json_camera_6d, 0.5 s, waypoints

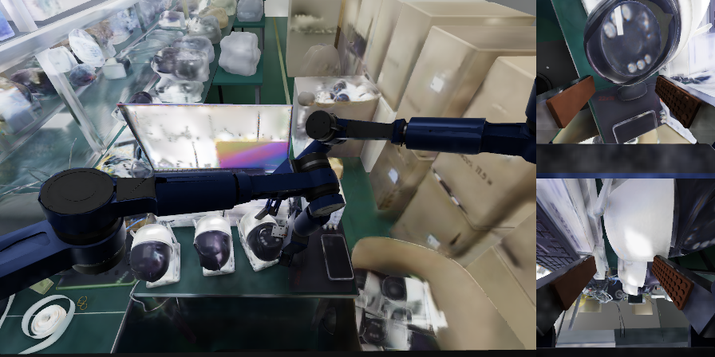R -35 89 778, -61 62 49, 15 71 -69, 67. L 43 191 737, -18 44 88, 22 -85 47, 73. Base. Camera 803, 0 -71 -70
{"right": {"position": [-0.035, 0.089, 0.778], "rotation": [0.776, 0.348, 0.526, 0.153, 0.705, -0.692], "gripper": 0.067}, "left": {"position": [0.043, 0.191, 0.737], "rotation": [-0.958, -0.280, -0.060, 0.220, -0.854, 0.472], "gripper": 0.073}, "base": [0.000, 0.000, 0.000]}

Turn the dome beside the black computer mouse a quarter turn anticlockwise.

{"right": {"position": [-0.036, 0.089, 0.777], "rotation": [0.776, 0.351, 0.524, 0.151, 0.703, -0.695], "gripper": 0.061}, "left": {"position": [0.037, 0.191, 0.740], "rotation": [-0.958, -0.281, -0.059, 0.221, -0.853, 0.473], "gripper": 0.075}, "base": [0.000, 0.000, -0.002]}
